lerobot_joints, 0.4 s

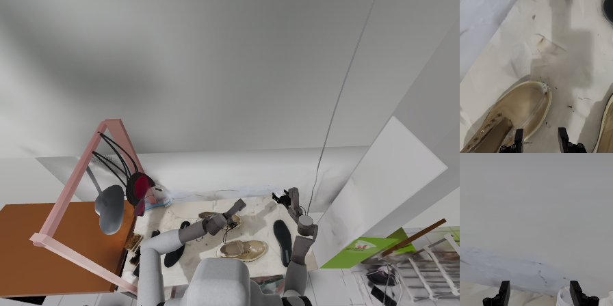R joints 13 15 21 -105 -4 44 43, 571 -334 233, 92 26 -29, 26 -97 -3, 70. L joints -65 21 69 -106 -118 67 68, 440 -46 170, 43 -33 -84, -77 -62 -15, 41. Camera -63 -34 1227, 71 -1 -71, -3 -100 -2
{"right_j1.pos": 13.3, "right_j2.pos": 15.0, "right_j3.pos": 21.5, "right_j4.pos": -105.5, "right_j5.pos": -4.3, "right_j6.pos": 44.1, "right_j7.pos": 42.5, "right_grip.pos": 100, "left_j1.pos": -64.8, "left_j2.pos": 21.1, "left_j3.pos": 69.2, "left_j4.pos": -106.0, "left_j5.pos": -118.2, "left_j6.pos": 67.1, "left_j7.pos": 67.7, "left_grip.pos": 58}

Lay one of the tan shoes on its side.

{"right_j1.pos": 13.3, "right_j2.pos": 15.0, "right_j3.pos": 21.5, "right_j4.pos": -105.5, "right_j5.pos": -4.3, "right_j6.pos": 44.1, "right_j7.pos": 42.5, "right_grip.pos": 100, "left_j1.pos": -105.2, "left_j2.pos": 11.4, "left_j3.pos": 104.2, "left_j4.pos": -102.9, "left_j5.pos": -132.2, "left_j6.pos": 68.3, "left_j7.pos": 37.9, "left_grip.pos": 55}
